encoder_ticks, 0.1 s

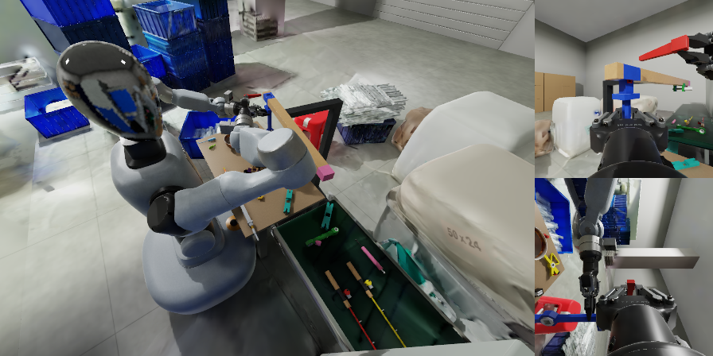R joints -122 -71 91 120 33 -22 31, 433 248 813, 48 88 0, 0 0 100, 18. L joints 139 7 -83 -97 -94 -26 41, 544 240 703, 60 -80 10, -80 -60 1, 20. Camera 75 -585 1304, 32 57 -76, 87 -49 0
655,1245,3086,3417,2424,1792,2401,18,3632,2132,1105,945,973,1748,2519,20

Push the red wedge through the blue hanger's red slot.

655,1245,3086,3417,2424,1792,2401,0,3619,2123,1097,938,977,1774,2517,0
